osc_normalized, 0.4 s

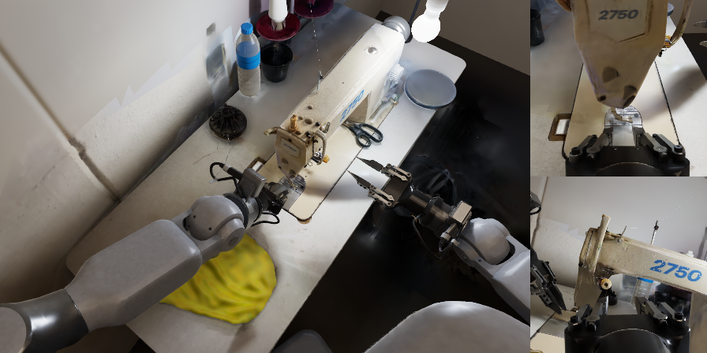R 381 -407 131, 95 31 0, 30 -91 29, 37. L 466 -267 43, 24 -70 -67, -95 -32 -1, 26. Camera 131 13 852, 41 -28 -87, -56 -83 0

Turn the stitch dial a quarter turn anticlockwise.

[0.044, -0.144, -0.004, 0.142, 0.034, -0.011, 0.08, 0.000, 0.000, 0.000, 0.000, 0.000, 0.000, 0.40]
